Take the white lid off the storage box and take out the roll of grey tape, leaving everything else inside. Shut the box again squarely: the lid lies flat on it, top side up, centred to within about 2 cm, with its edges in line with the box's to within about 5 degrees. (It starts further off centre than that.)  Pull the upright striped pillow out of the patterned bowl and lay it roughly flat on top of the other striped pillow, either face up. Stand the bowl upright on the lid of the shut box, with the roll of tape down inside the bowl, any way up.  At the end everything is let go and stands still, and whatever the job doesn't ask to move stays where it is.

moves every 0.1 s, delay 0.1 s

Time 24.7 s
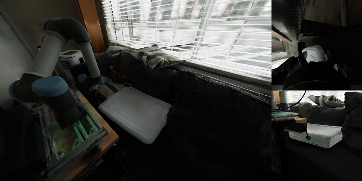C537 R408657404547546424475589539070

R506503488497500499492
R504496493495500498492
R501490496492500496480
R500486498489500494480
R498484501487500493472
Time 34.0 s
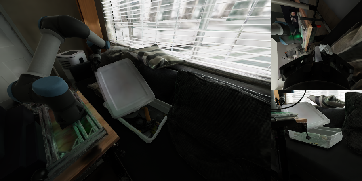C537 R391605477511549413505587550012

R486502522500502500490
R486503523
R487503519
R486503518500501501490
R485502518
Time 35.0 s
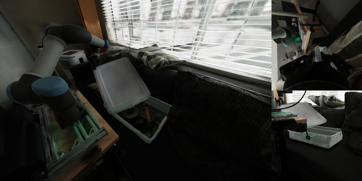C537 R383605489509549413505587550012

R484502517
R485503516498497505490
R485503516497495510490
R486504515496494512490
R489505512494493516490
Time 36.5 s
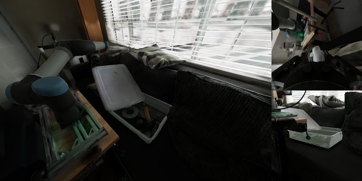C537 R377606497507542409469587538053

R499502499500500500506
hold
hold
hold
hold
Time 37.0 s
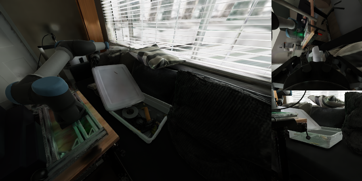C537 R377608497507541409468587537060

R500497500
R500497501
R500497501
R495492511506501504500
R490486521513502508500
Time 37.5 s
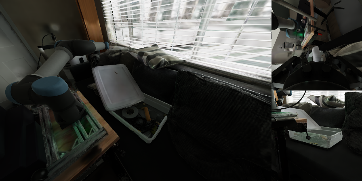C537 R377607497507541409469587538060

R487478529519503512500
R485473534523504514500
R492461526525504515500
R500450518526504516500
R511440503527504514500
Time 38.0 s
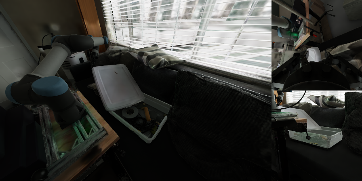C537 R373600504498558419461575554060

R519433491529503512500
R527431478530502508500
R533431468530501504500
R536432461531500501500
R539433456531500499500
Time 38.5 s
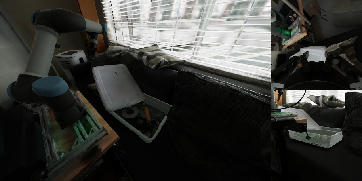C537 R379580502489579440456551574060

R540434454531500498500
R540434453531500497500
R531451464523500497500
R521467476516500498500
R513482486509500499500
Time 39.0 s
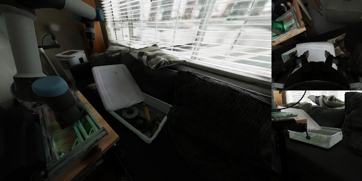C537 R390560489490594467457526587060

R507492493504500499500
R504497497
R503500499
R502501500
hold
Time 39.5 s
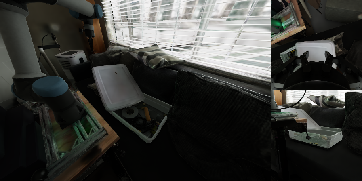C537 R392557486491596473458522588060

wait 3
R503503501500501500500
R512511503500505500500
R526522504500512499500
R544536505500520497500
R562551505499529496500
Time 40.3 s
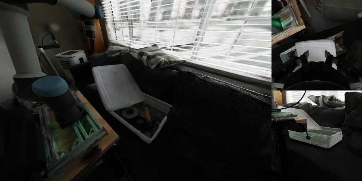C537 R395559487491596473461522590060

R581566501499537495500
R598579495499545494500
R579565494499537495500
R589573485498542495500
R598581474498548494500
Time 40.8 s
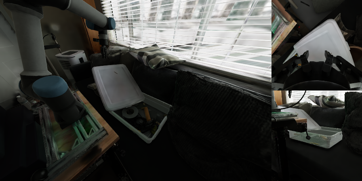C537 R418577487487596476497523597060

R579566477498539495500
R590577464498547494500
R598586450497553494500
R578570456497544495500
R585579441497551495500
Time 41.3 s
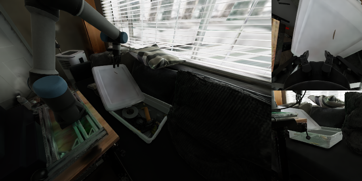C537 R446600478483597482543524587060

R587585426496558495500
R568568438497547496500
R570575422496554496500
R567578409495559496500
R551562425496548497500
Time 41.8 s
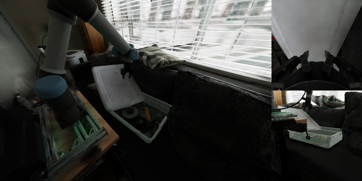C537 R470622459480597488582523552060

R548566412496554496500
R541566402495558496500
R536568390495565496500
R525553412496552498500
R517550410496554498500
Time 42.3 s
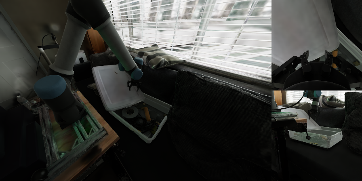C537 R485643431480598496598520496060

R509546411496554499500
R502544408495556499500
R496541409495557499500
R491535416496554499500
R487529426496549499500
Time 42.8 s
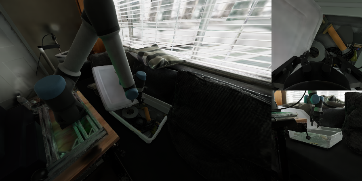C537 R489657403481598503580517442060

R486522439497542500500
R486516453498534500500
R489511467499525500500
R492507480499516500500
R495504489500509500500
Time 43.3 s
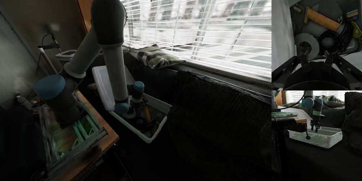C537 R485663385484598507550514414060

R497502495500505500500
R498501498
R498501499
hold
hold
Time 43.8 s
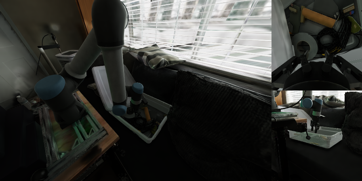C537 R484663383485599508545514412060

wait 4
R499505502
R498511504
R497516506500499499500
R497519508
R497521509501499498500
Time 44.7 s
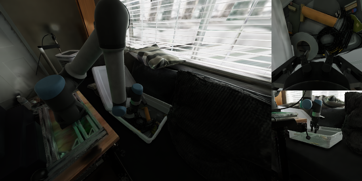C537 R483666384484598508544514411060

R496522509
R497519508
R497519507
R498520506
R498522505500500499500
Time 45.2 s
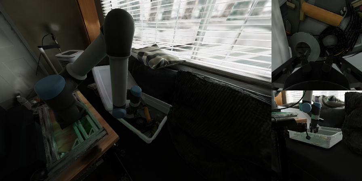C537 R482672386486599509545514412060

R498523505
R498524505
R498524505501500499500
R498520504
R499514503501499499460
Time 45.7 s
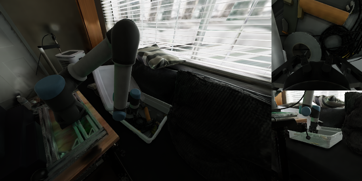C537 R481679387486599509545514412060

R500509502500499499460
R501505501500499499460
R501502501
R501501501500500499460
R500499501500500500460
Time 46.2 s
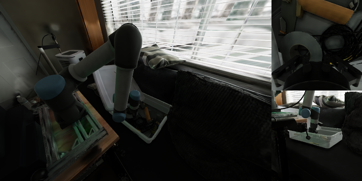C537 R481681388487599509545514412042

R501499501500500500460
R501499501500500500460
hold
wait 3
R501491499492499499490
R501482498485499497490
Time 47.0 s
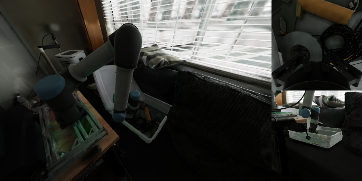C537 R481681388487599509545514412042

R503475495478499497490
R504470493473500497490
R509468485472500497490
R514467478473500498490
R522461465480500497490
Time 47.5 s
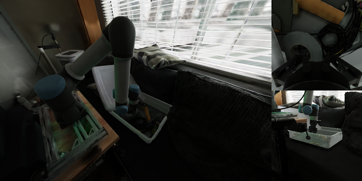C537 R481675386488598487545494411042

R528455455488500496490
R529444454501499496490
R527436456511499496490
R524429459519499497490
R522425461523498497490
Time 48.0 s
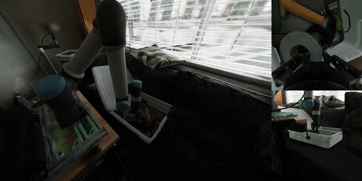C537 R487661374491597479545485412042

R522425457519497498490
R522426453514496499490
R517444462508496499490
R517445459504496500490
R518444457502496500490
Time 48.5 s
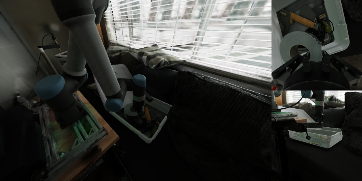C537 R493641361492600496547501412042

R520439451502495501490
R522434447501495501490
R518447458501495501490
R518445457501495501490
R519443455501495501490
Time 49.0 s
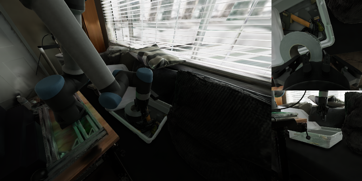C537 R498624348491600498551503414042

R521438450501495501490
R523433445501495501490
R518446457500496500490
R519445455500495500490
R519443454500495500490
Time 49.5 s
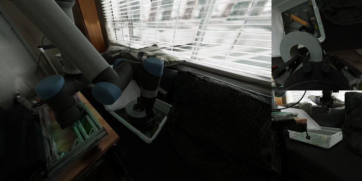C537 R504608334489599499555505417042

R515454463500496500490
R511466473
R507478483
R505487491
R504492495
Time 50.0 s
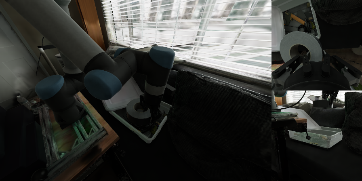C537 R507597325488599499558506419042

R503494497
R502495498
R501497498
hold
hold
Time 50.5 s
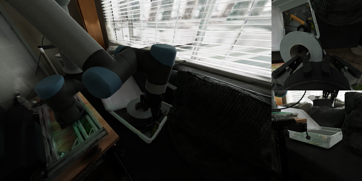C537 R508595324489599499558506419042

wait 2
R503504498
R511512491
R523526481500502500490
R536543467500503499490
R547563454500504499490
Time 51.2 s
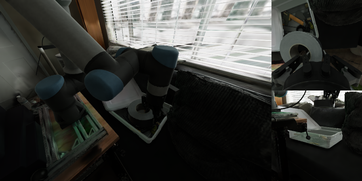C537 R511597322489599498558505419042

R554583443499504498490
R556603435499504498490
R543585448499503499490
R539598446499504499490
R533610445499504499490
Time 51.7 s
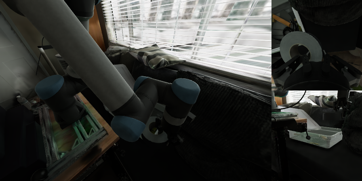C537 R526620305491600498555503417042

R524590457500504499490
R520603455500504499490
R513610456499504499490
R508618458499504499490
R502617462499504499490
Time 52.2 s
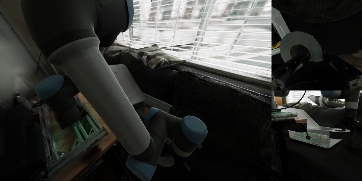C537 R534649291493600497551501414042

R497605469499503499490
R495581479
R495555487
R496533494
R497519498
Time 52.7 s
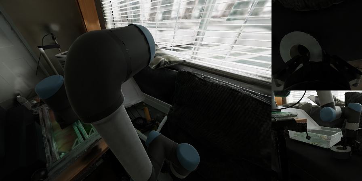C537 R534676282494600496549500413042

R497511500
R497507501
R498504501
R498502501
hold
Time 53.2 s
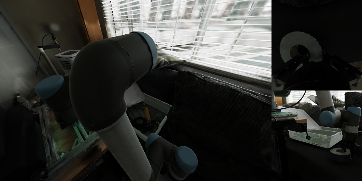C537 R533680281494600496549500413042

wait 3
R500505500
R500511500
R500517500
R501516500
R501512500500501500522
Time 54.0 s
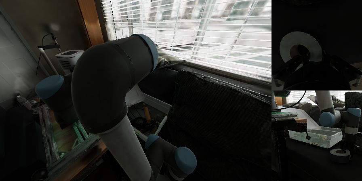C537 R533682281493600496549500413042

R501508500500501500522
R501504500500500500522
R501503500500500500522
R500502500500500500517
hold
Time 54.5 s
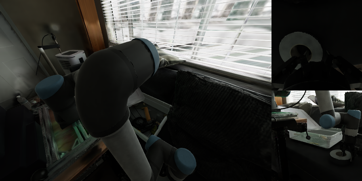C537 R533684281493600496549500413063

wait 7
R501478502
R502456504
R497438515501496500500
R493428526501493501500
R486425538501489502500
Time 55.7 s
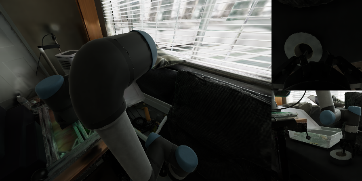C537 R533677282493600497549501413064

R482426547501487502500
R485443538501489502500
R483444541501488502500
R482444543501487503500
R480439548501486503500
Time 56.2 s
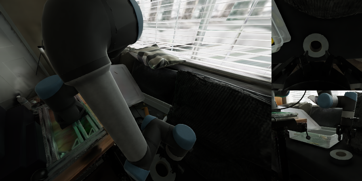C537 R529658294491600497559503419064

R478435552501485503500
R476432555501484503500
R481447543501487502500
R481446543501487502500
R480445544501487503500
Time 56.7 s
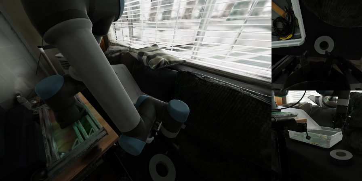C537 R523640309489599497570506429064

R479440548501486503500
R477435553501485503500
R476432555502484503500
R481447543501488502500
R480447543501487503500
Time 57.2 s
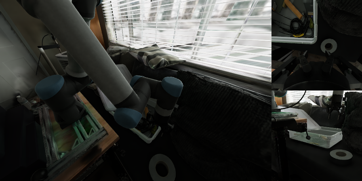C537 R517622323486599496579509439064

R480445544501487503500
R478440549501486503500
R476435553502485503500
R475433555502484503500
R480448542501487502500
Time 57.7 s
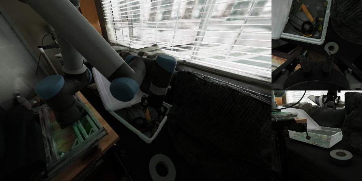C537 R511605337484599496586512451064

R480447543501487502500
R480445544501487502500
R479439548501486503500
R483451539501489502500
R488464527501492501500
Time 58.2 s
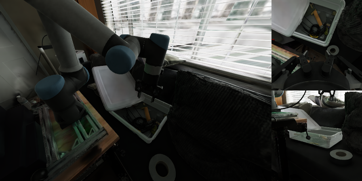C537 R505589351482598494592515464064

R493478516501495501500
R497488508
R499493504
R500495502
R500497501
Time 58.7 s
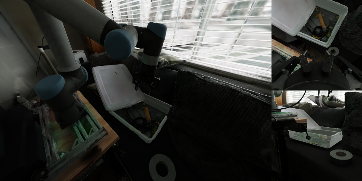C537 R503582356480598494594517469064

R500498501
hold
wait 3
R501501502500499500500
R504500512500496501500
R507499526500490502500
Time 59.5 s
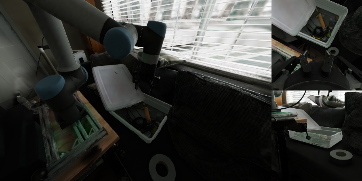C537 R503581356481598494594517470064

R509498546501484504500
R510497567501476505500
R509496588501469507500
R505496609501463509500
R496497629501457511500
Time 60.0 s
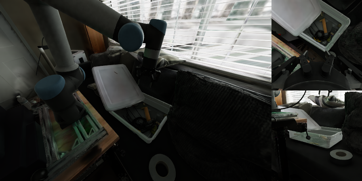C537 R506580372479597491597520488064

R494498604501466509500
R483499617500463510500
R469500629499459511500
R472501605499467509500
R456502622499461510500
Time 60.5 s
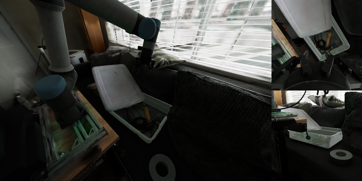C537 R504579407474595483592529527064

R437504634498456511500
R445504608498464509500
R424505621497459510500
R440505588498470508500
R418506601497464509500
